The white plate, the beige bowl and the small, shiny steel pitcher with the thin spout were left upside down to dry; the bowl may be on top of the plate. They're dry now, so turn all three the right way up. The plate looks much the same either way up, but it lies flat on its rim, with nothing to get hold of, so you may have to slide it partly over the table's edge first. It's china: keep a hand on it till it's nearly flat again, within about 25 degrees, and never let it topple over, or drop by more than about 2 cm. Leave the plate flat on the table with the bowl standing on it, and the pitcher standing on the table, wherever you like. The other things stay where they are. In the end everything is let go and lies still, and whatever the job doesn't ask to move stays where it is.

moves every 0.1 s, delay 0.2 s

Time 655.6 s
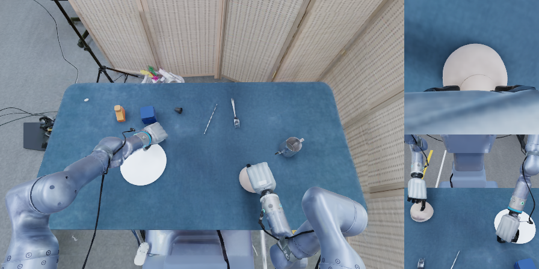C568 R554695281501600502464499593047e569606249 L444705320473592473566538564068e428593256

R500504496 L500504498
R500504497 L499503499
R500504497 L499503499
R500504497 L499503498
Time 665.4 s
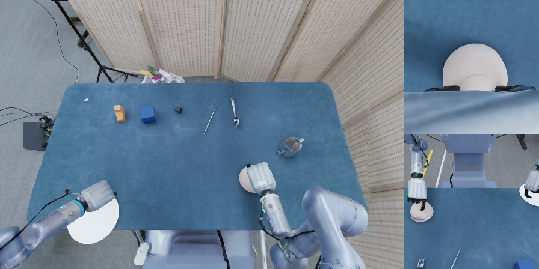C568 R554695281501600502464499593047e569606249 L400695258460589479572545552068e375583200

R500504497 L492497483500517509500
R500504497 L492497483500517509500
R500504496 L492497482500517509500
R500504497 L492497482499517510500
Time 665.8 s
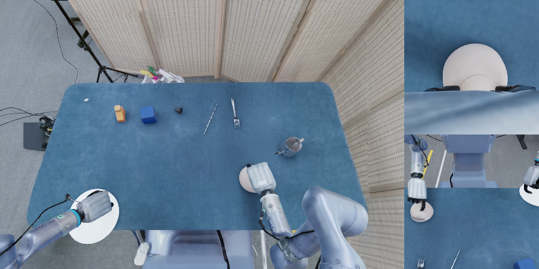C568 R554695281501600502464499593047e569606249 L397693253445583492577555533068e375577199

R500504497 L492497482499517510500
R500504496 L492496484500518509496
R500504496 L492496483500517509500
R500504497 L493497481499516509500
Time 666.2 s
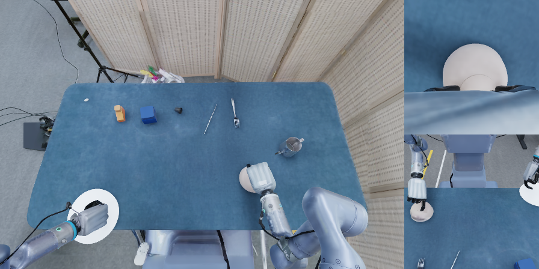C568 R554695281501600502464499593047e569606249 L395691246434574508575565513068e376573198

R500504497 L492497481499516509500
R500504497 L491497482500516509500
R500504496 L491497482500516509500
R500504496 L492497481499516509500
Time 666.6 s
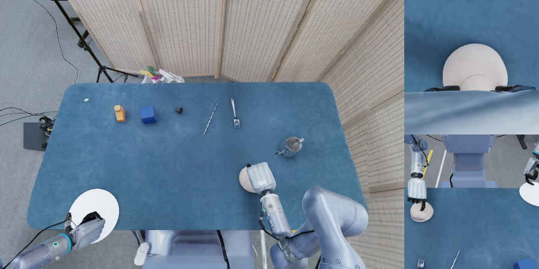C568 R554695281501600502464499593047e569606249 L392689240429565526567575495067e377569196

R500504497 L491496481499516509500
R500504497 L492496482499516509500
R500504497 L491497481499516510500
R500504496 L492497482500516509500
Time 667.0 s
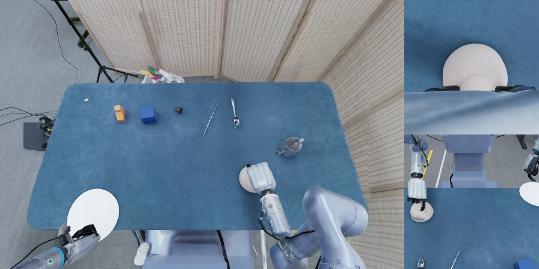C568 R554695281501600502464499593047e569606249 L389688234430556545553583480067e378566193

R500504496 L491497481500515509500
R500504497 L494500481501515508494
R500504497 L496502481502515508494
R500504497 L499507480505515506495
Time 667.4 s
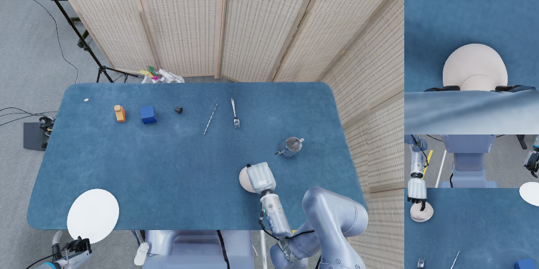C568 R554695281501600502464499593047e569606249 L386686228437546562535589470065e379565186

R500504496 L501511480507515504500
R500504497 L503513478507513503495
R500504497 L505513480508513503500
R500504496 L505513480508514503500
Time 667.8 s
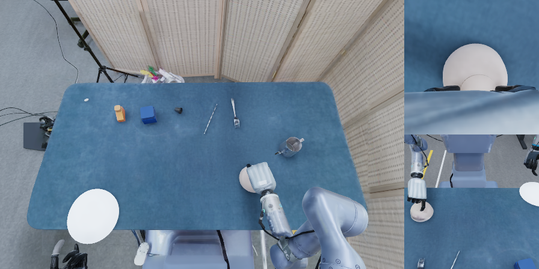C568 R554695281501600502464499593047e569606249 L386689221452535581518594470056e381570171

R500504496 L505513480508514503500
R500504497 L505516484508515503493
R500504497 L505519488508515502493
R500504496 L504520494507512501495
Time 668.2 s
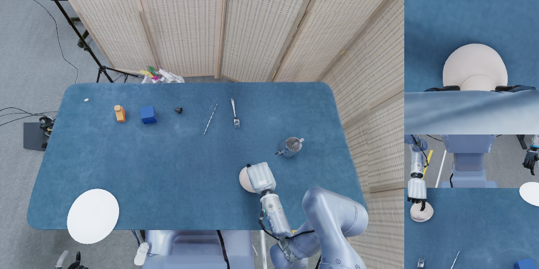C568 R554695281501600502464499593047e569606249 L388695213471522593506598479051e386579158

R500504496 L504519498505509500500
R500504497 L504516502504507499500
R500504497 L503513501503506499500
R500504496 L504510501503505500500
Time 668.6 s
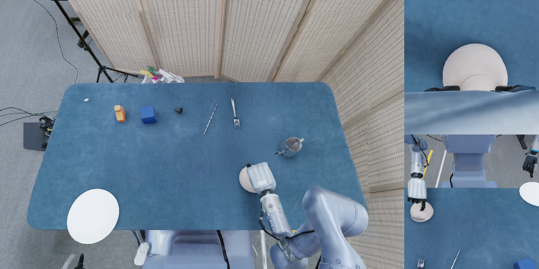C568 R554695281501600502464499593047e570606249 L388702211486513598500599487043e387590156

R500504496 L504507500502504500500e494508510
R500504497 L503506500501503500500e493506513
R500504497 L499507500501502499500
R500504496 L501508500501503499500
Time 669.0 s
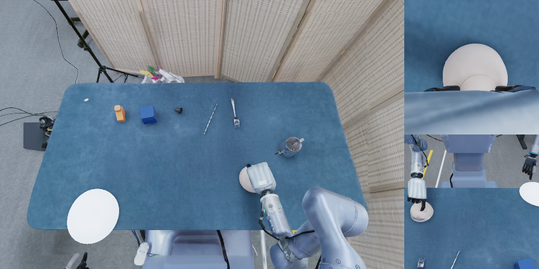C568 R554695281501600502464499593047e570606249 L389706211493509599499600491043e386596158

R500504496 L503508500501504500500
R500504497 L504505500501503500500
R500504497 L503503499e497503507
R500504496 L503501499e496501507
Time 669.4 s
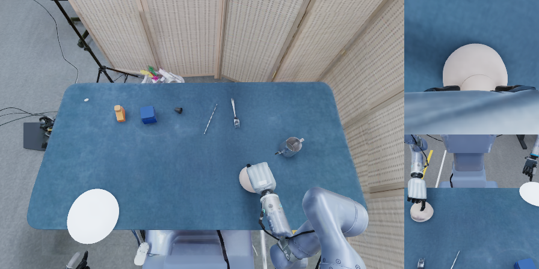C568 R554695281501600502464499593047e570606249 L388708212497508600499600492043e385599161

R500504496
R500504497
R500504497
R500504496
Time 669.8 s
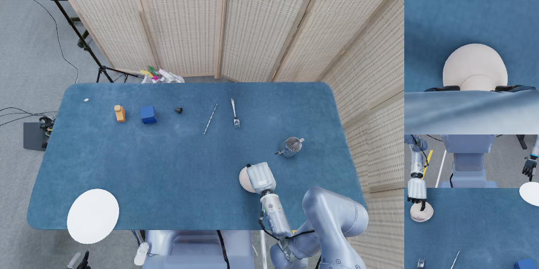C568 R554695281501600502464499593047e570606249 L389709211497507600499600493043e384599163

R500504496
R500504497
R500504497
R500504496
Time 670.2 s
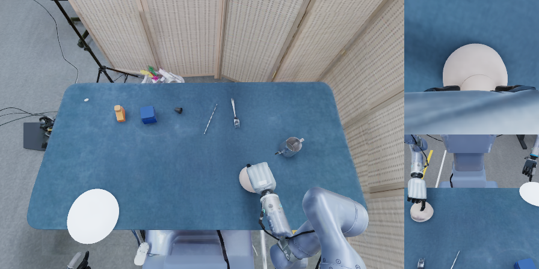C568 R554695281501600502464499593047e570606249 L389709211498508600499600492043e384599163

R500504496
R500504497
R500504497
R500504496 L499501507
R500504496 L499501513
R500504497 L499501517500500500492
R500504497 L499501516500500500492
R500504496 L498501514
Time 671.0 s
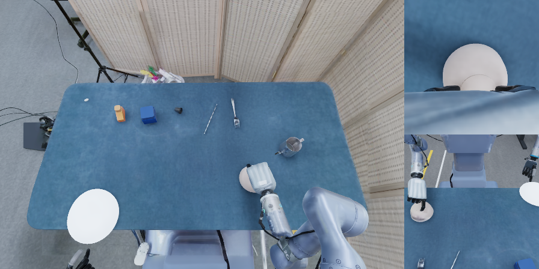C568 R554695281501600502464499593047e570606249 L389709214498508600499600492040e383599164

R500504496 L498501512e495500512
R500504497 L499500509e495500510
R500504497 L500500508
R500504496 L499501507
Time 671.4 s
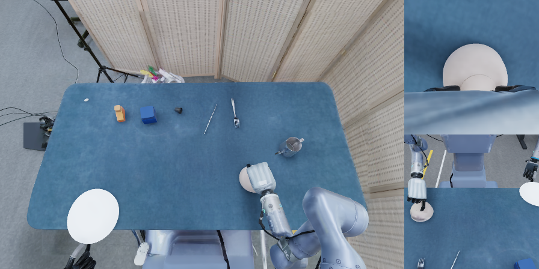C568 R554695281501600502464499593047e570606249 L389709219498508600499600492034e382600168

R500504496 L499501508
R500504497 L499501508
R500504497 L499501505
R500504496 L499500502
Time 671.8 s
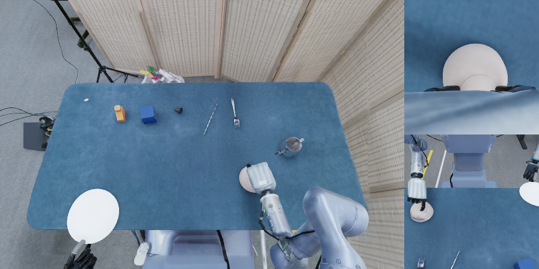C568 R554695281501600502464499593047e570606249 L389710222498508600499600492034e381600170

R500504496
R500504497 L500500501500500500467
R500504497 L499500501500500500467
R500504496
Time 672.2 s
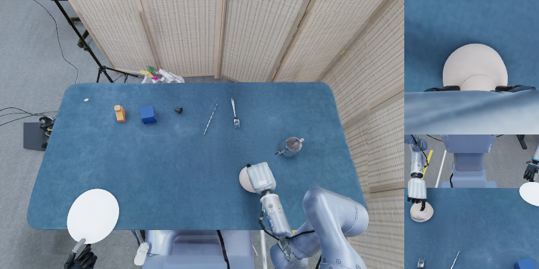C568 R554695281501600502464499593047e570606249 L389710223498508600499600492020e381600170

R500504496
R500504497
R500504497
R500504496
R500504496
R500504497
R500504497
R500504496
R500504496
R500504497
R500504497
R500504496
R500504496
R500504497
R500504497
R500504496
R500504496 L500494501499500500500
R500504497 L500487502497500500500
R500504497 L500477505493500500500
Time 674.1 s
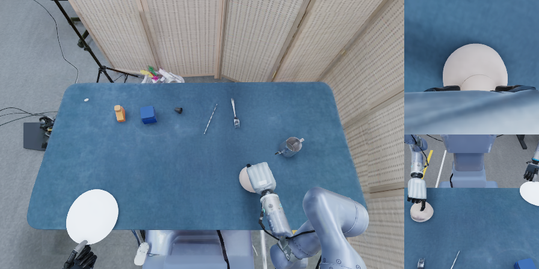C568 R554695281501600502464499593047e570606249 L388709223498508600499600492001e380598171

R500504496 L500469507490500500500
R500504496 L498466510488501501500
R500504497 L498467512486501501500
R500504497 L498469515485502501500
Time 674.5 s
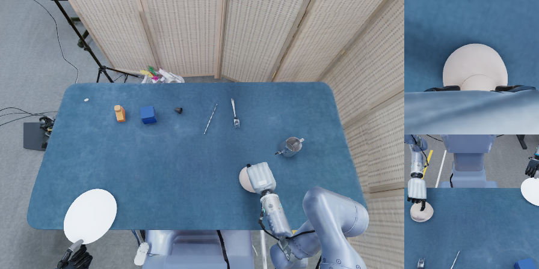C568 R554695281501600502464499593047e570606249 L389698225496522597501598478001e377582182

R500504496 L498470517484503501500
R500504496 L499477515488503501500
R500504497 L501483513492504501500
R500504497 L503492506496502500500
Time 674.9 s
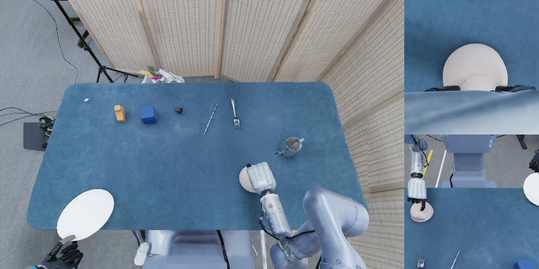C568 R554695281501600502464499593047e570606249 L388688229496541591502591459001e378566201

R500504496 L503497503
R500504496 L502500499
R500504497
R500504497
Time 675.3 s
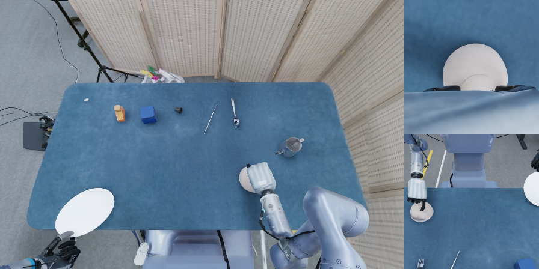C568 R554695281501600502464499593047e570606249 L388685232497546589500589454001e382561209

R500504496
R500504496
R500504497
R500504497
R500504496
R500504496
R500504497
R500504497
R500504496 L502497503498498500500
R500504496 L504494506497495499500
R500504496 L507489512494490499500
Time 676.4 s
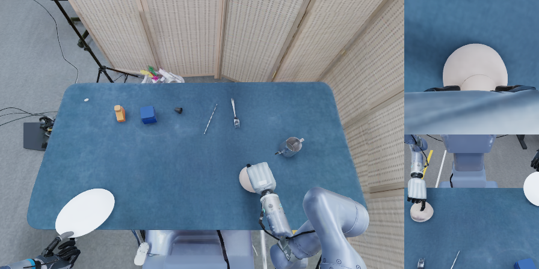C568 R554695281501600502464499593047e570606249 L388685232497546589501589454001e382560210

R500504497 L510485515491486499500
R500504497 L513482519491487498500
R500504496 L513482520492487498500
R500504496 L513482519492487497500
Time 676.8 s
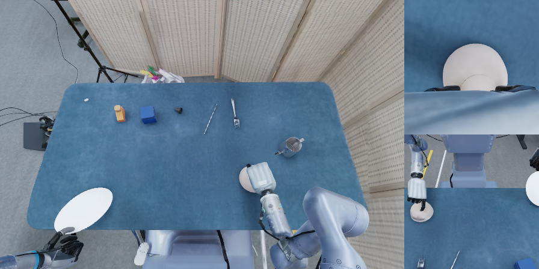C568 R554695281501600502464499593047e570606249 L391680236481556581512583446001e388555218

R500504496 L513483518492487496500
R500504497 L512483518492487496500
R500504497 L513483517491486496500
R500504496 L514484517492486495500
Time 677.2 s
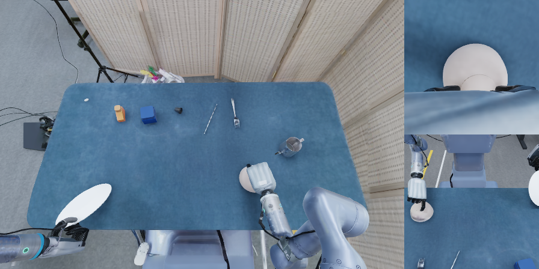C568 R554695281501600502464499593047e570606249 L396673243467566567530575441001e399549227

R500504496 L514486517492487495500
R500504497 L512488516492486494500e514501513
R500504497 L513490516493485493500
R500504496 L512491515494484493500
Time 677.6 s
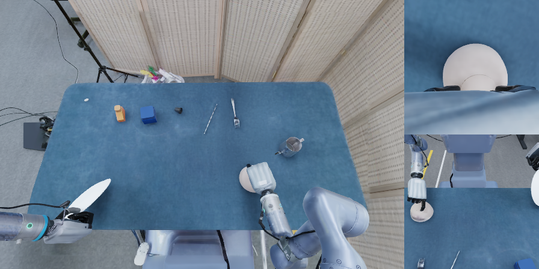C568 R554695281501600502464499593047e570606249 L401667250459577549549564441001e406546232

R500504496 L513492515494485493500
R500504496 L512492514494485492500
R500504496 L513493514494485492500
R500504497 L513494514495484491500
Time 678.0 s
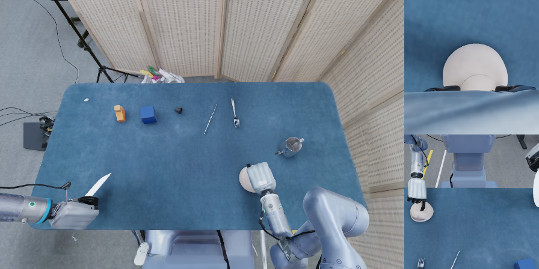C568 R554695281501600502464499593047e570606249 L406664256457585532568553449001e408548236

R500504497 L514495514496484491500
R500504496 L512495513496484491500
R500504496 L513495513496484490500
R500504496 L513496513497484490500
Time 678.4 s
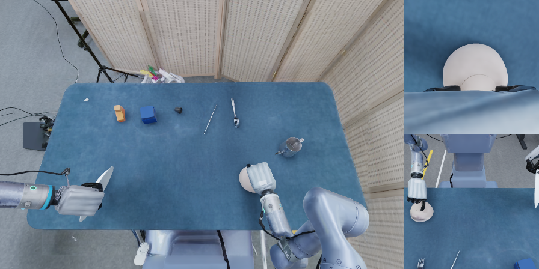C568 R554695281501600502464499593047e570606249 L411661262463591516584540464001e407551238

R500504496 L514497513498484490500
R500504497 L513497513499484490500
R500504497 L514497513499484490500
R500504496 L514498512499483490500
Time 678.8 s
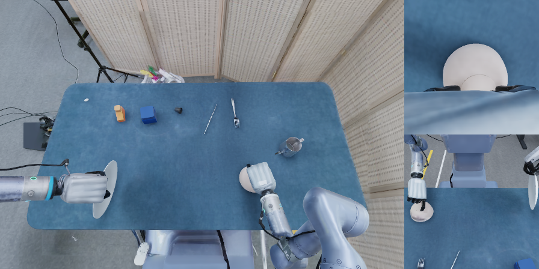C568 R554695281501600502464499593047e570606249 L416659268474596505595527484001e405554238

R500504496 L514499513500483490500
R500504496 L513500512500483490500
R500504497 L514500512501483490500
R500504497 L514501512501483490500
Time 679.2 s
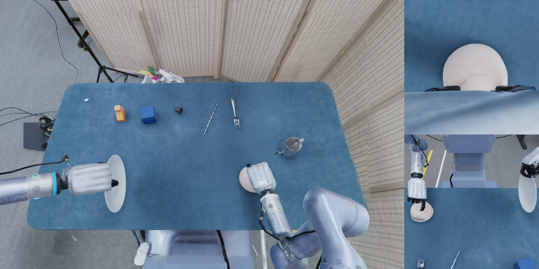C568 R554695281501600502464499593047e570606249 L422658273487599500599513508001e402556237

R500504496 L513501512502483490500
R500504496 L514503511503483490500
R500504496 L515505511503483490500
R500504497 L515506511503483490500
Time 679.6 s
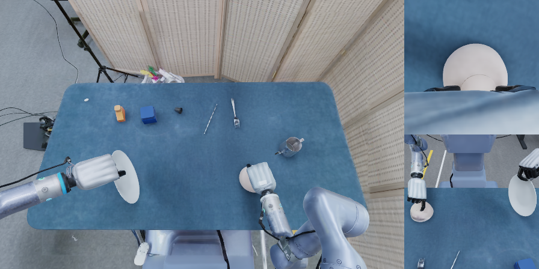C568 R554695281501600502464499593047e570606249 L427659278501600502595498531001e399558236

R500504497 L514507510504483490500
R500504496 L515508510504483490500
R500504496 L516508510504483490500
R500504497 L517508510505483491500
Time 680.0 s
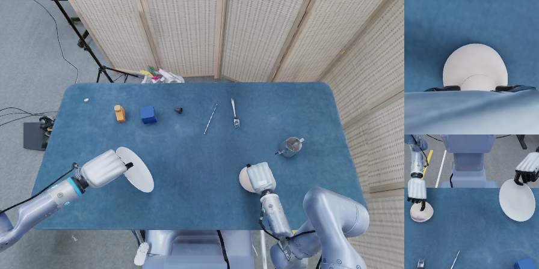C568 R554695281501600502464499593047e570606249 L433661283512599510584484552001e395566236

R500504497 L515508508505484492500
R500504496 L511506505504489493500
R500504496 L509504504503492494500
R500504496 L509503505504492495500
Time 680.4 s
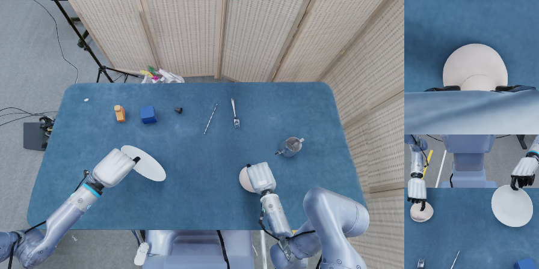C568 R554695281501600502464499593047e570606249 L438665287518596521569472567001e393578237

R500504497 L509503505503493496500
R500504497 L508503504503494496500
R500504496 L507501503503495497500
R500504496 L507501503502495496500
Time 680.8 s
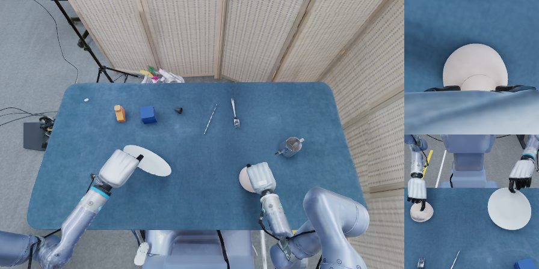C568 R554695281501600502464499593047e570606249 L441667289520594527560466573001e392587238

R500504496 L507501504503495496500
R500504496 L505501504503496497500
R500504497 L503500502501498498500
R500504497 L501498501
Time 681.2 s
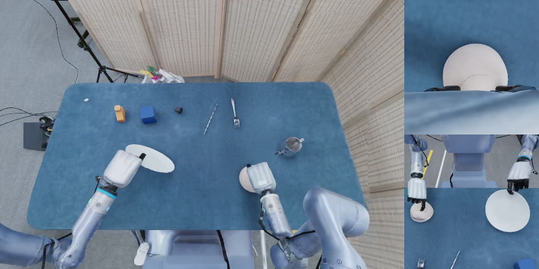C568 R554695281501600502464499593047e570606249 L443668290522592531553462576001e393594238

R500504496 L502498501
R500504496 L502498501
R500504496 L502497501
R500504497 L501498501
R500504497 L501498500
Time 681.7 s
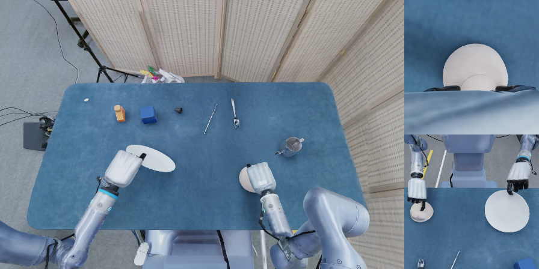C568 R554695281501600502464499593047e570606249 L443668290522592532552461576001e393596237

R500504496
R500504496
R500504496
R500504496
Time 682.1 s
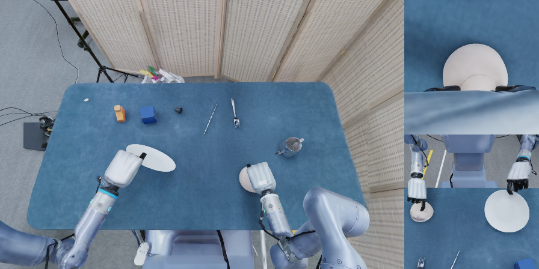C568 R554695281501600502464499593047e570606249 L443668290522592532552461576001e393596237

R500504496
R500504496
R500504497 L499504498501500500500
R500504497 L497507496502500499500
R500504496 L494515490503499498500
R500504496 L491519487504499497500
R500504496 L490521483503500497500
R500504497 L489520483503500498500
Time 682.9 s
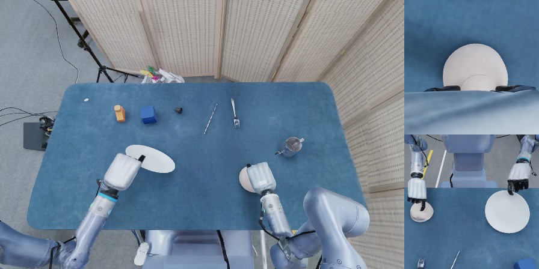C568 R554695281501600502464499593047e570606249 L442671288524590537551456574001e393601235

R500504497 L488523481
R500504496 L488526480500500500500
R500504496 L488527480
R500504496 L489529480499499500500
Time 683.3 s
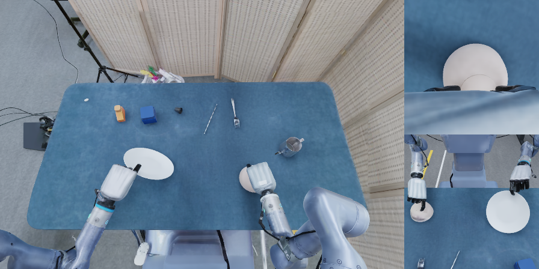C568 R554695281501600502464499593047e570606249 L438677283528586542549450571001e392611228

R500504497 L490529483
R500504496 L491529484
R500504496 L492528486
R500504496 L493528487497500501500
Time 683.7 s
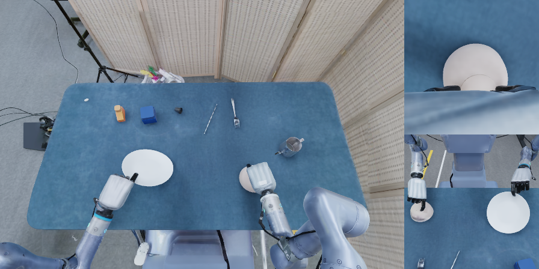C568 R554695281501600502464499593047e570606249 L433686276529585544548447570002e393620220

R500504497 L494527488497500501514
R500504497 L495527488497500502506
R500504496 L496525490497500502500
R500504496 L497518493
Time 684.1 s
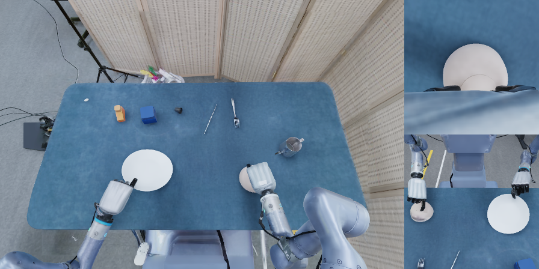C568 R554695281501600502464499593047e570606249 L431693273529585543548448570004e395626216

R500504496 L497517494499500500508
R500504496 L497519493498500501508
R500504497 L498519493498500501505
R500504497 L499516495
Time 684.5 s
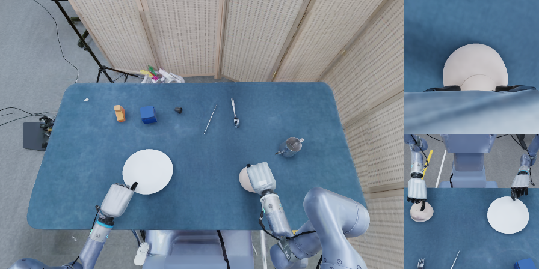C568 R554695281501600502464499593047e570606249 L430699271529586543549448570005e397631212

R500504496 L497513493499499501506
R499504496 L496510491499499501505
R499504496 L493505488499500500509
R500504496 L491501485499500500509
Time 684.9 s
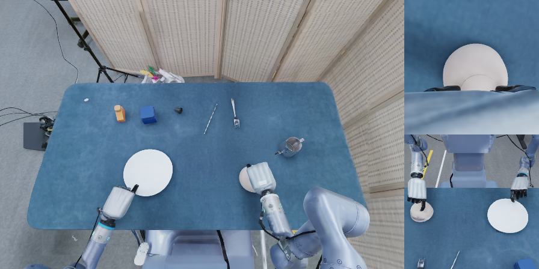C568 R554695281501600502464499593047e570606249 L429704269528586543549449571009e400634208

R500504496 L488493483499500501512
R500504496 L488486483499499501510
R500504496 L490485488499499500508
R500504497 L493487491499500500506
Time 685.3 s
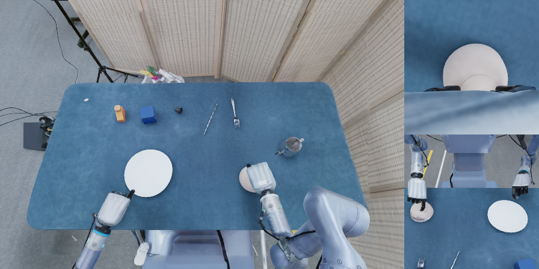C568 R554695281501600502464499593047e570606249 L426702264528586542549449571019e398633205

R500504497 L496494495
R500504496 L498500498
R500504496 L500503499
R500504496 L500503499
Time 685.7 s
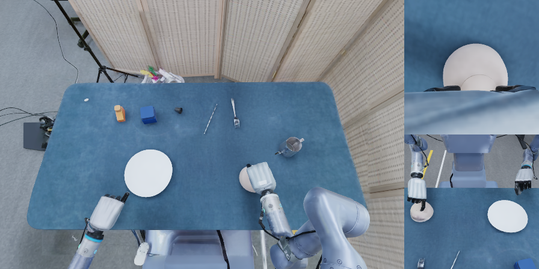C568 R554695281501600502464499593047e570606249 L424697261529586543548449571024e393629206

R500504496 L500503499
R500504497 L499503499
R500504497 L499503499
R500504496
R500504496
R500504497
